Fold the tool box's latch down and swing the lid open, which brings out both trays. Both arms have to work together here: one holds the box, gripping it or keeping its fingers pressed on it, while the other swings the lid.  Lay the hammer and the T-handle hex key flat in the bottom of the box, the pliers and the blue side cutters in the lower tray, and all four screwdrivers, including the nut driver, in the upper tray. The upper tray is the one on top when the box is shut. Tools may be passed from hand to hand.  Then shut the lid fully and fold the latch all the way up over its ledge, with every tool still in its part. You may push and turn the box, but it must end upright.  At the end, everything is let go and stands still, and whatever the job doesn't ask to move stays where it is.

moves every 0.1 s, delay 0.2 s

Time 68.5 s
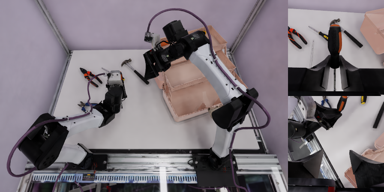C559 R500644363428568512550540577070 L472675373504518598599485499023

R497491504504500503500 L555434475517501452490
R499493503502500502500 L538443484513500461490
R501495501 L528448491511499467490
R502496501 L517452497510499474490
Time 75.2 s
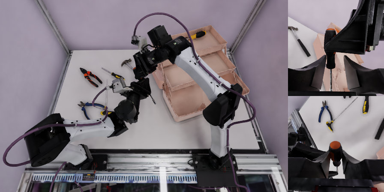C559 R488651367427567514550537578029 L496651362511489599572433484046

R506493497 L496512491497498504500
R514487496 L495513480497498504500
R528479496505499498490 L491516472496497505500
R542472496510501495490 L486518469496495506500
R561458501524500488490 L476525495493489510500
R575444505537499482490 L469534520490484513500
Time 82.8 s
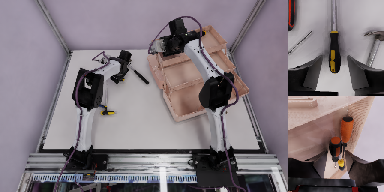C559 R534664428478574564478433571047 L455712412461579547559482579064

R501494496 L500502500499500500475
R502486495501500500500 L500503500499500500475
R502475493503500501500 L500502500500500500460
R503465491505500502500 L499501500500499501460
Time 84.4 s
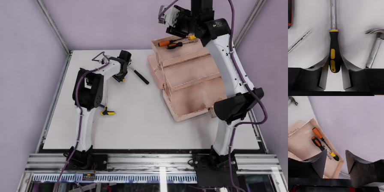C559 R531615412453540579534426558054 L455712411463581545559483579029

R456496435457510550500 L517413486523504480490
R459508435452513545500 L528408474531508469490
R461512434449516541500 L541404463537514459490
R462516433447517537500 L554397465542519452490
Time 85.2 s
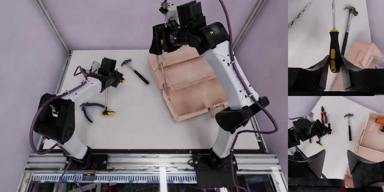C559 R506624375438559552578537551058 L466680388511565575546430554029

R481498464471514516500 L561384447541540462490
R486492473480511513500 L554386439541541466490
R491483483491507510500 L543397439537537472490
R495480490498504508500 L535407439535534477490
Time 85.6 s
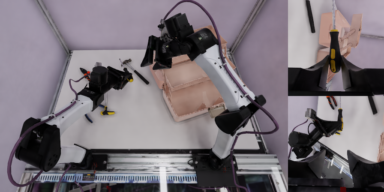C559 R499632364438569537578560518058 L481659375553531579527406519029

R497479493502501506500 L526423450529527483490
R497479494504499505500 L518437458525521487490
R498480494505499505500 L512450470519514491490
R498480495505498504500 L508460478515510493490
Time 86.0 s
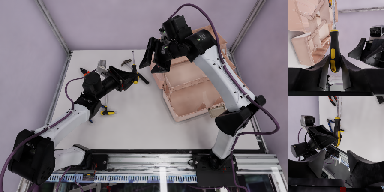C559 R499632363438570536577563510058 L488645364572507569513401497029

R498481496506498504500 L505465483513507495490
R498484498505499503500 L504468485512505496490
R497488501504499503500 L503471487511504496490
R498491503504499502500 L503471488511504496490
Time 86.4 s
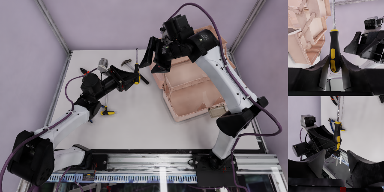C559 R499630361436568536575565511058 L490641360577500564508401491029

R498494504503500501500 L502473489510504497490
R499497503 L502480492508502498490
R500499503 L501488497504501499490
R500502502 L501494500
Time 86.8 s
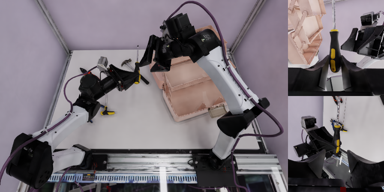C559 R498627361435566538574566513058 L491636357579493561505402483029

R500503502 L500498503
R500503502 L500498503
R500503502 L500498503
R500504501 L500499503
R500504501 L500501503
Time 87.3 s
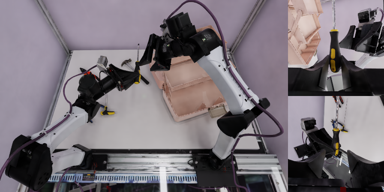C559 R498627361434565538574566514058 L491634356580491560504402481029

R500504501 L499503503
R500504501 L499504503
R500503502 L500503502
R500503501 L500503502
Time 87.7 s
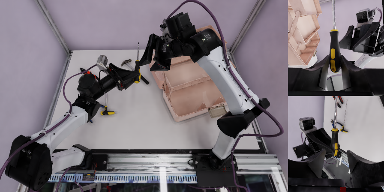C559 R498627361434565538574566514058 L491633356580491560504402480029

R500503501 L500504502
R500503501 L500504502
R500503501 L500504501
R500503501 L499503501
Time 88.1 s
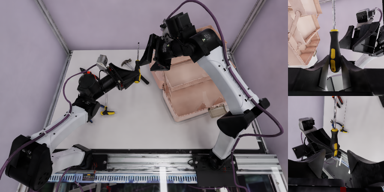C559 R498627361435565539574566514058 L491633357580491560504402480029

R500503501 L499501500
R500503501
R500502500
R500502500
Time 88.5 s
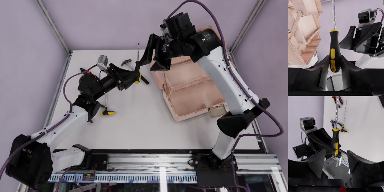C559 R498627361435565538574566514058 L491634357580492560504402481029

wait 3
R496504503
R491507505
R485512509
R479514512
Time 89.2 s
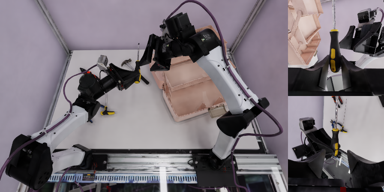C559 R498628362435566538575565513058 L491634357580492560504402481029

R478513513
R480512513
R483508512502502502500
R486506510502502502500
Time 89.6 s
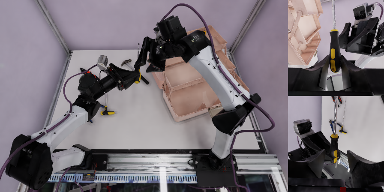C559 R492634364435567536575564515058 L491634357580492560504402481029

R490504507
R493505505
R496505503
R497505502
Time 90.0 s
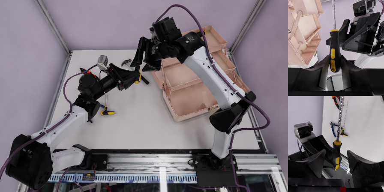C559 R489634366435566538574565517058 L491634357580492560504402481029

R497505501498502500460
R498505501498502500460
R498504501498502500460
R499503501499501500478
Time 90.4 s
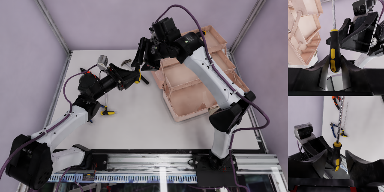C559 R489634367435566538575565516021 L491634357580492560504402481029

R499502500499500501479
R499502500499500500480
R499501500500500500480
L500497499
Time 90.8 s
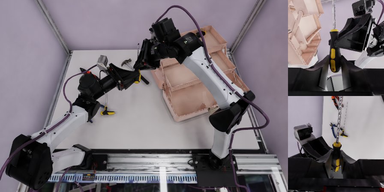C559 R489635367435566538575565515021 L491635357579493561505402482029

L500497499
L500498499
L500497499
L500497499
L500498499
L500497499
L500498499
L500498499
L500498499
L501498500
L501498500
L501498500
L501498500501500500527
L501498499501500500527
L501498499501500500526
L501504501
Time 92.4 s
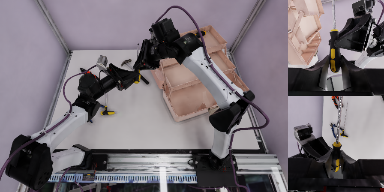C559 R488635367436566539575565515021 L491633357579490560504402479052

R502499500 L501509502496500502500
R502499500 L501509502496500501500
R502499500 L501508502496500501500
R509492496 L492509496496500501500
R516486492 L483511489496500502500
R524487500496506502490 L469516487495497503500
R531486508494511503490 L458521487493494504500
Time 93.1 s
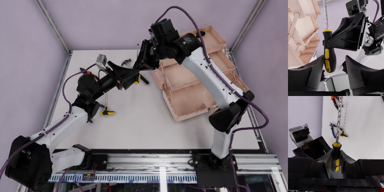C559 R489636366436567538575564514021 L490632355579489560503402478055

R546482532491524508490 L454534512488485508500
R555478548490534512490 L456551535481478512500
R563471562492541516490 L454569554474472518500
R567466569496545518490 L446579565470466522500
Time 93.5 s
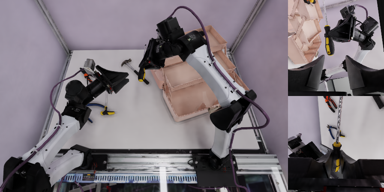C559 R497637372441570541576565499021 L479633354574491567507402479055

R566471574500545517490 L436575565470464527500
R565479579502544516490 L430569562471465531500
R560499582502540512490 L425569557470468537533
R558517583500537509490 L422572552466471542533
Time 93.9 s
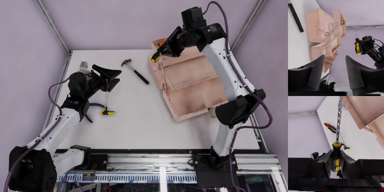C559 R520633394456567560557572461021 L464654374546527585529405514055

R550528573499531505490 L419574547462476547524
R544529562500526503490 L417574542459480550500
R532515545502519502490 L419571535458485550500
R524501534505513502490 L421568527458488548500
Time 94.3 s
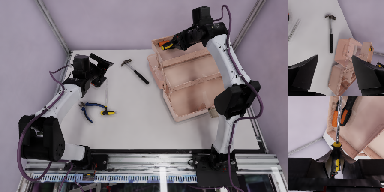C559 R536648414475571566538570439021 L445671395508561579554431548088

R515488523507509502490 L429559515462491542500
R510481516508506502490 L434550506467492536500
R508479512508504502490 L446536496474493528500
R507480510507503502490 L456524492480494522500
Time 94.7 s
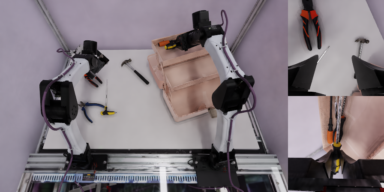C559 R540653420481572567532569435021 L429689409474579556568474569088

R506481509507503501490 L468514488485495515500
R507482508506503501490 L476507487489496510500
R506483508506502501490 L481505487492497506500
R505486506505502501490 L484505489493497505500
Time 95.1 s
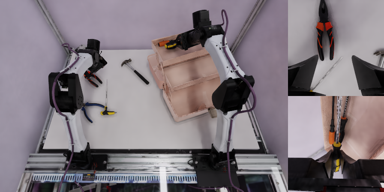C559 R541652421481571568531570435021 L422694410462580546569491572088

R503492503 L485505490494497504500
R500497500 L485505490494497504500
R499499498 L487505492495497503500
R498500497 L491505494496498502500
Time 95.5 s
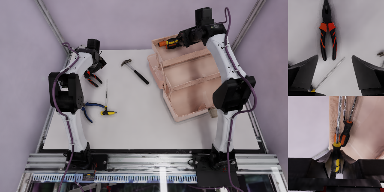C559 R542648424482567572529573438021 L420694409459580543568496573088

R498500497 L496503497
R499500497
R499500497 L502499501
R499500497 L502498502
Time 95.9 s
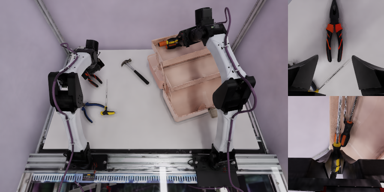C559 R542648424482567572529573438021 L417696407456581539567500574088

R499500498 L502499501
R500500498 L502499501
R500500498
R500507500498499499490 L499506502
R499514501496499499490 L496513503
R499522504495500499490 L492524505
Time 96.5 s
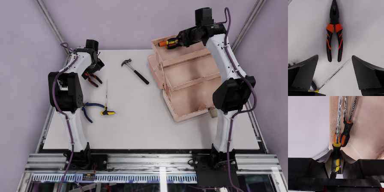C559 R542649424482568572529573438021 L417695407456581539567500574088

R498531506493500499490 L490534507
R498538507492500499490 L489540505
R498544509491500498490 L491539504
R498546509490500498490 L495532504
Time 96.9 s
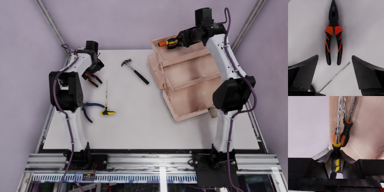C559 R542649424483568571529573438021 L415701408456581539567501575088

R498544508491500498490 L498526505
R499539507492500498490 L499521504
R499533505493500499490 L499520502
R499528504494500499490 L499519501
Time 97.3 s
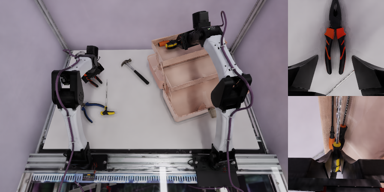C559 R542656425483572568530569434021 L414708410456581539567501574088

R499527504494500499490 L499518499
R499527504494499499490 L500516499
R499527504494499499490 L500513497
R499526504494500499516 L500511497
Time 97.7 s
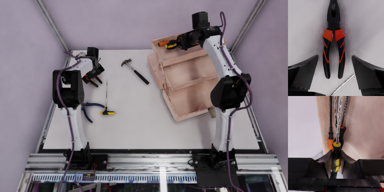C559 R542657425483572567530569434021 L413710410456580539567500574088

R498524503495499499516 L500510497
R499520502495500499515 L500510497
R500511501 L500510497
R500502500 L500509497
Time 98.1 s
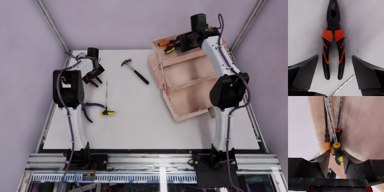C559 R542663426484575565530566431035 L413711411456580540567500574088

R500497499 L501507498
R500496498 L502503500
R500499498 L502501501
hold
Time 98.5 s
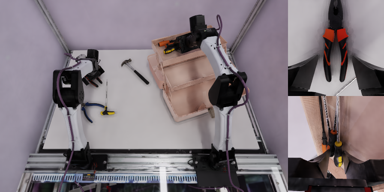C559 R542664427484575564530565431035 L413713410456581539567500574088

hold
hold
R500498500
R500498500
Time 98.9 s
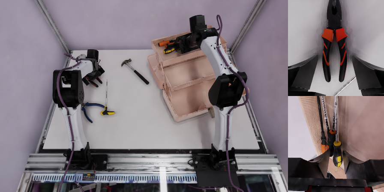C559 R542664426484576563530565430035 L413713410457581540567499574088

R500498500
R500498500
R500498500
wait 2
R500498500
hold
R500490499503500501500 L501500499500500500478
R500483498504500501500 L501500499500500500478
R501473496506500501500 L500501499500500500460
R501463493508500502500 L500501499500500500460
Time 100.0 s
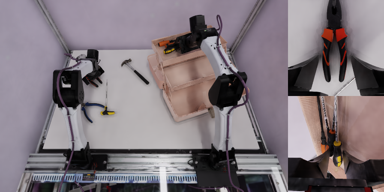C559 R542664426484576563530565430035 L413713410457581540567499574067

R498445490513498501500 L500501499500500500460
R495431488518496501500 L500501499500500500460
R480420489528488497500 L500501499500500500460
R465415490536481492500 L500501499500500500460
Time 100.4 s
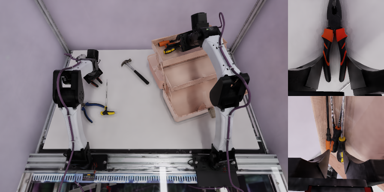C559 R542654425483571569529570435035 L413713410457581540567500574058

R454413482543474486500
R451409474549471481500
R460415454552470476500 L500490499
R469415440555470472500 L500479499
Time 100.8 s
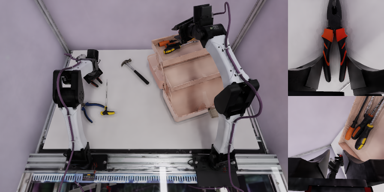C559 R532632420473548584545583467035 L413713410457581540567499574058

R479435422555470468540 L500463499501500500490
R485451412555470464540 L500447500502500500490
R489488410551470462540 L507433497506500495490
R491513413548471460515 L514419497513499490490
